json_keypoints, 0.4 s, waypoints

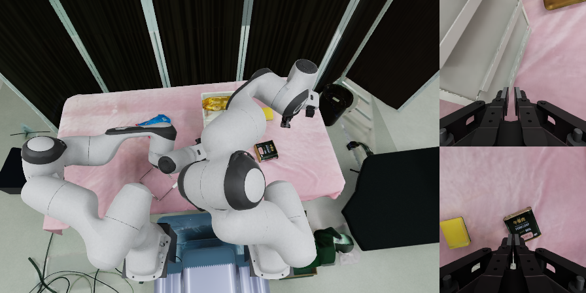R 419 -317 243, 2 -2 -100, -98 17 -2, 1. L 405 -10 49, 55 -49 -68, -83 -37 -41, 10. Camera -161 -29 1145, 47 -2 -88, -2 -100 1
{"right": {"points": [417.0, -314.2, 362.8, 429.4, -318.7, 243.0, 408.4, -314.9, 242.6]}, "left": {"points": [338.5, 48.7, 130.1, 392.6, -15.3, 42.9, 417.2, -4.2, 55.1]}}

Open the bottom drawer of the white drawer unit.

{"right": {"points": [418.4, -321.7, 362.6, 429.8, -326.1, 242.8, 410.3, -321.3, 242.4]}, "left": {"points": [344.5, 48.5, 128.9, 398.6, -15.1, 41.5, 423.4, -4.0, 53.9]}}
